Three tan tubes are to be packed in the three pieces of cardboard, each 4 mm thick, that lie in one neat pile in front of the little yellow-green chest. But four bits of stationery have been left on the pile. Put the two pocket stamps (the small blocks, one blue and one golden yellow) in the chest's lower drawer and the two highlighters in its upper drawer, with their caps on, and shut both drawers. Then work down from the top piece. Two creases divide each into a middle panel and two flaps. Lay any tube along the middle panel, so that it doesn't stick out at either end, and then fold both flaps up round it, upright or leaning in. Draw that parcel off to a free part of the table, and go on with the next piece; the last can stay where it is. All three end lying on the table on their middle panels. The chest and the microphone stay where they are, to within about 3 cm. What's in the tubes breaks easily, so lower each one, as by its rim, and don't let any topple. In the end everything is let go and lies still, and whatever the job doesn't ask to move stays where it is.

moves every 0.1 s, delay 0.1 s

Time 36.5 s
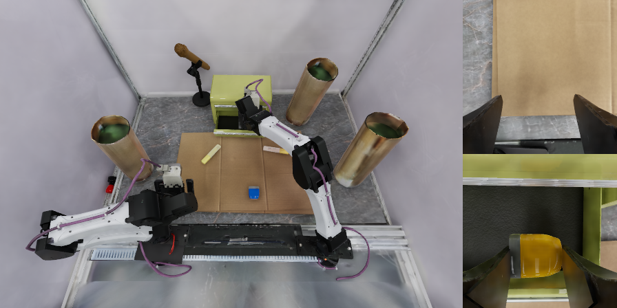C561 R517696403504566575600499495053 L449685313501564577600498500075

R495497519508500503500
R497496516507500502500
R499500512505500501500
R500502510504500500500
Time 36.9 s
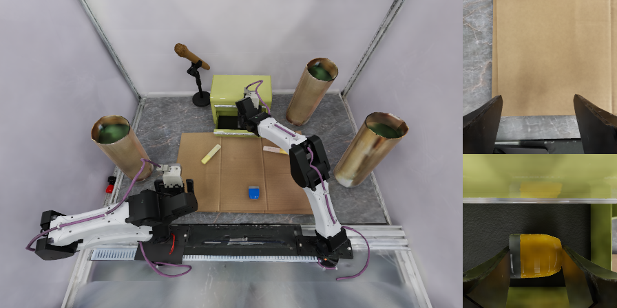C561 R516697407503562578600502495053 L449685313501564577600498500075

R501505508
R502505508
R502503506
R502501506
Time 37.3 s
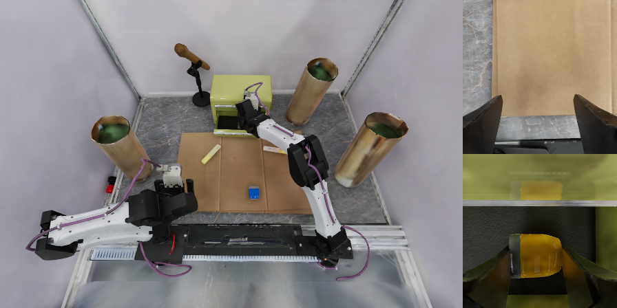C561 R516700408503562578600501495053 L449685313501564577600498500075

R502501506
R502502506502500499500
R502501506
R502499506
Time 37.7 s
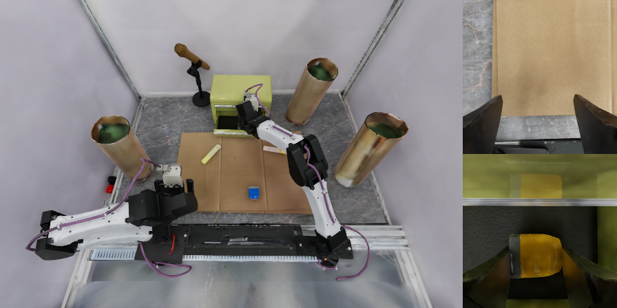C561 R516702408503562578600501495053 L449685313501564577600498500075

R501496505
R501495505
R501495505
R502495505
R502495504
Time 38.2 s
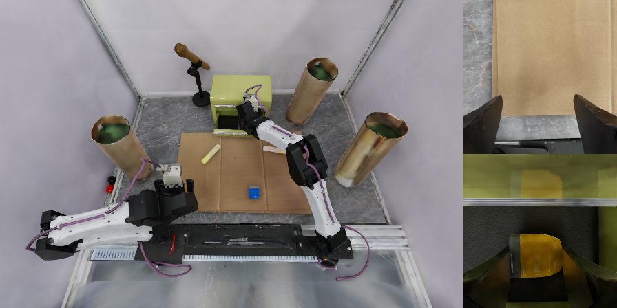C561 R516703408503562579600501495053 L449685313501564577600498500075

R501495504
R501495503
R500496503
R500495503
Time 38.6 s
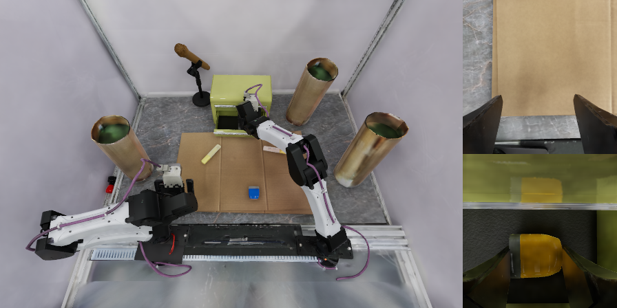C561 R516702409503561579600500495053 L449685313501564577600498500075

R499496503
R499496502
R499497500
R499497499
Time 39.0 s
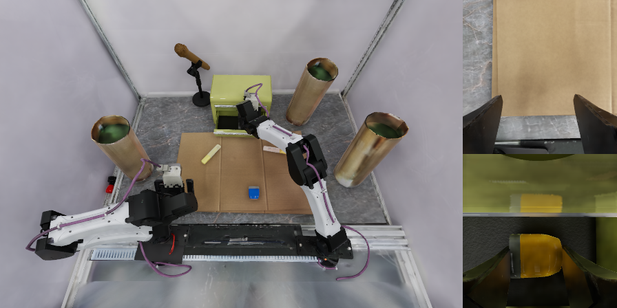C561 R517702409504561579600501495053 L449685313501564577600498500075

R499498499
R499498499
R499498499
R499498499
R499498499
R499498499
R499498499
R499498499
R499498499
R499498499500500500514 L515500501501500498500
R499498499500500500514 L530500503501500496500
R500498499500500500512 L530500503502500495500
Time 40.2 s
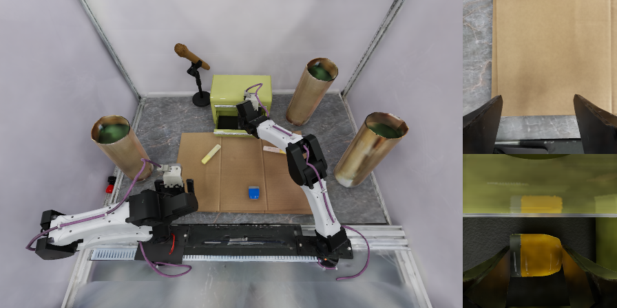C561 R517702409504561579600500495065 L451685313501565576600499499075

L538501504502499495500
L542501503502499494500
L548501503502499495500
R501496497499500500500 L551502503502499496500
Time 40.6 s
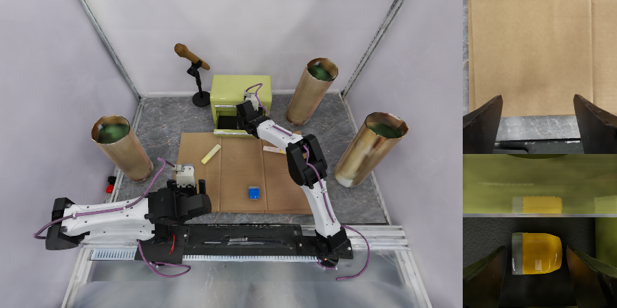C561 R517702409504561579600500495066 L462687313501566575600500498075

R501493494498500499500 L551502503503498495500
R502490492497500499500 L549500503503498494500
R502483490497500499500 L549500504504498494500
R503475490 L548501504504498496500
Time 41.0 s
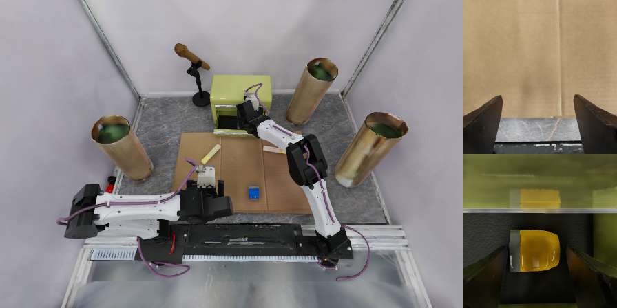C561 R518702408505563578600498495066 L477690313500567574600502498075

R501469491499500500500 L547499504504499495500
R499462490 L547499504504499496500
R498459488500500502500 L546500505504499497500
R497461486 L545499504504499498500
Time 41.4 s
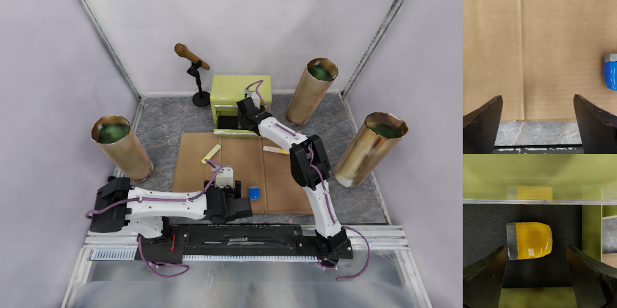C561 R519695406506564576600497495066 L491692313500567574600501499075

R493458485501500503500 L545500504504499498500
R489455484503500504500 L544500504504499498500
R488452483505500505500 L543500504504499498500
R504463491506498498494 L542499504504499498500
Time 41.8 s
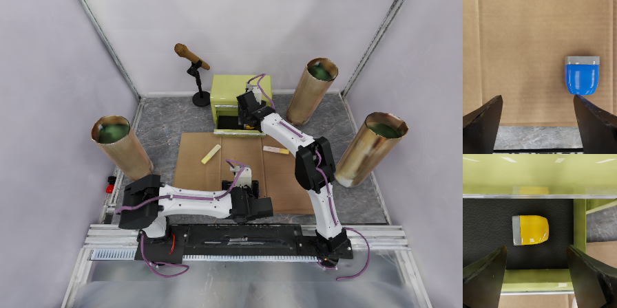C561 R518684402505564577600499495066 L507694314500567574600500499075

R521476500507496491494 L539499503504500498500
R537492507507494484488 L524497503504500499500
R544505510507493480488 L509496502504500500500
R551507515508493478488 L499495502504499501500
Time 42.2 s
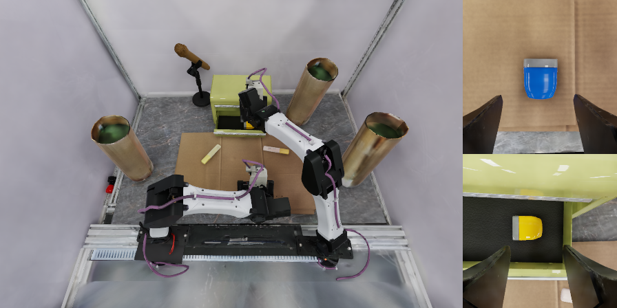C561 R523678401506558581600490500052 L517696314502567574600498499075

R551501518510492478488 L497494502504499501500
R536492516510493483488 L497494502504500501500
R531489514509492485488 L496495503504500501500
R526489512508493486488 L496495503504500501500
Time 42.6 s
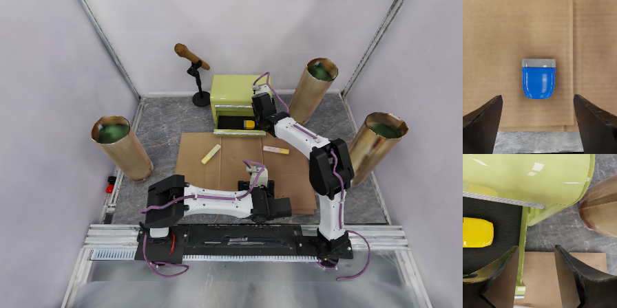C561 R536681405511553584596472505036 L517695314502566575600498499075

R526495508506493487488 L496496502503500501500
R525498507505494488488 L497497501
R518499505504495491493 L498498501
R514498504503496493500
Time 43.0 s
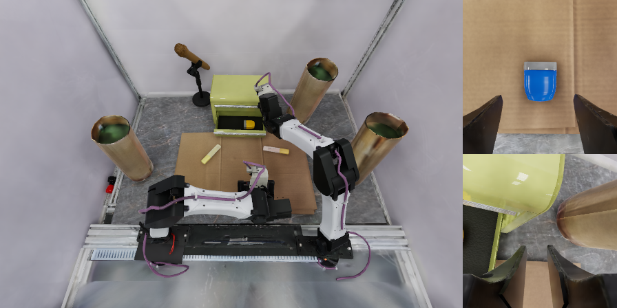C561 R544681406514549586591460508021 L517695315501564577600499499075

R511498503503496495500
R511498502502497496500
R512500501502497496500
R511500501502497496500
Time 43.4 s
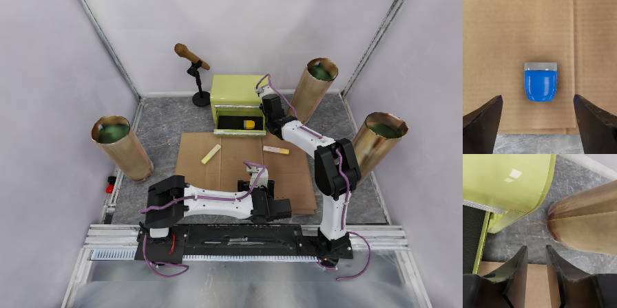C561 R547681407515547587589455509021 L517694315501564577600499499075

R511501500501497496500
R509501501501497497500
R507500501502497498500
R504499501502497499500
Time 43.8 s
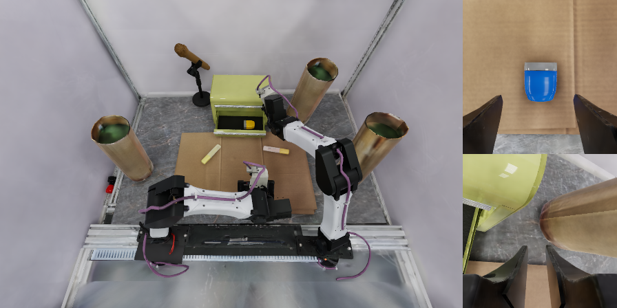C561 R549682407516547587587451510021 L517694315501564577600499499075

R502500500502497500500
R501498501502498501500
R501499500 L499502499
L500502499
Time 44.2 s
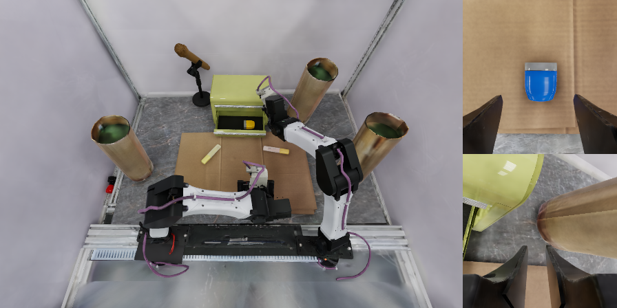C561 R550682407516546587586450511021 L517694315501564577600499499075

hold
R498500501
R498500501
hold
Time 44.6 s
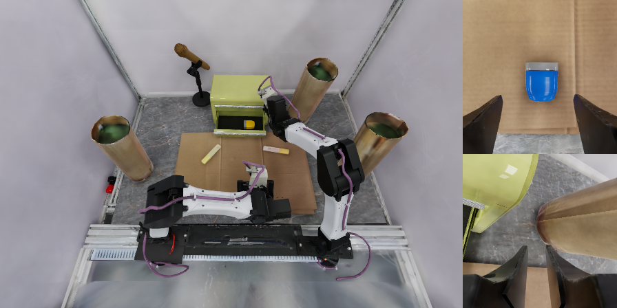C561 R550681407514545588587451511021 L516694315501564577600499499075

hold
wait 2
L501506501
L502512502499501500500
L504520504500503500500
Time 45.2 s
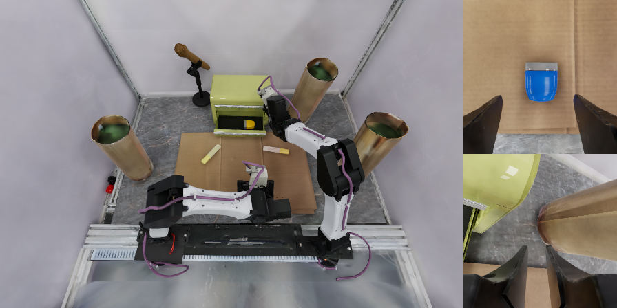C561 R550682407514545588587451511021 L517695315502564577600498499075

L505525505500504501500
L506522505499503500500
L507520507
L506521508
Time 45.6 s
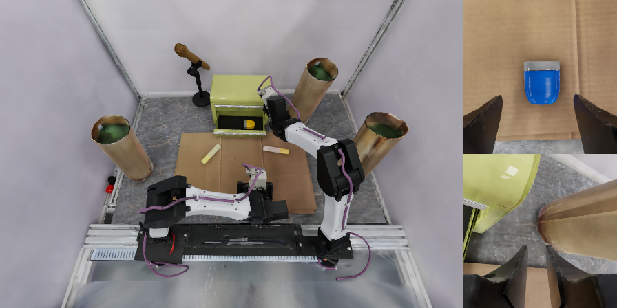C561 R550682407514545588587451511021 L517699316504564577600498496075

L503521506
L501522505499501503500
L501520504499501503500
L501520505498501502500
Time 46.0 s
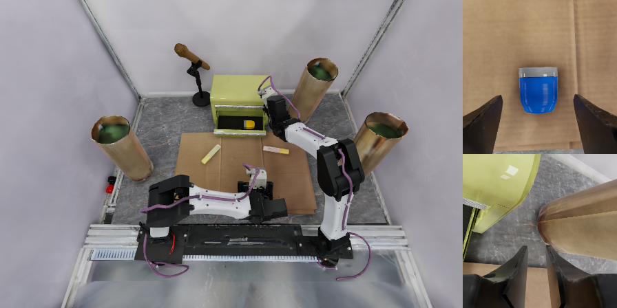C561 R550682407514545588587451511021 L518702317505563577600497496075

L500518505
L500518505
L501518504498501502500
L501518502498501503494
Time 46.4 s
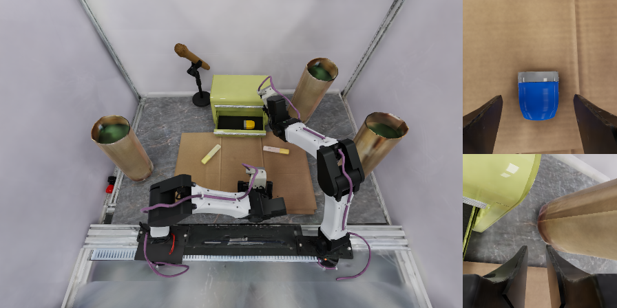C561 R550682407514546588587451512021 L518704319505563577600497496075

L500516502498501503494
L500514501498500503488
L500512501498500503488
L499512501498500503488
